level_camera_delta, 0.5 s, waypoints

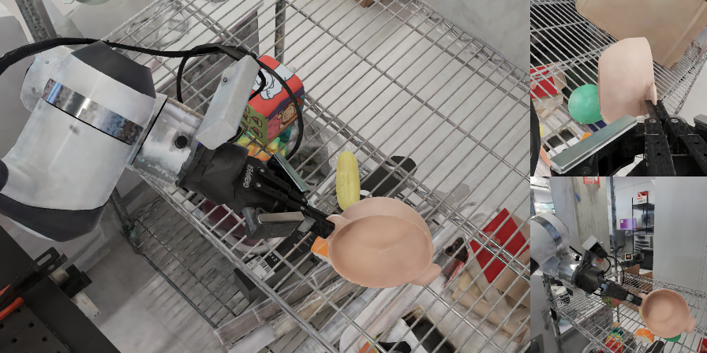R 64 686 295, 87 37 -33, -16 -43 -89, 4. Camera 837, 0 89 46, 100 0 0

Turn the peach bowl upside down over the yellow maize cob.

R492489550570518476496
